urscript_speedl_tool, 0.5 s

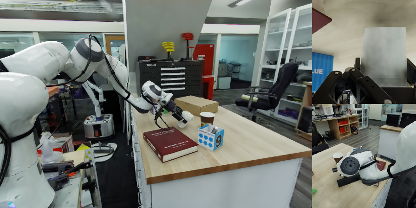R 184 376 907, 73 66 -16, 24 -4 97, 69. Camera 439, -1 28 96, 100 2 0

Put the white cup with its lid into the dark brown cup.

speedl(in_tool([0.001, 0.001, 0.001, -0.01, 0.00, 0.00]), a=5)
rq_move(56)
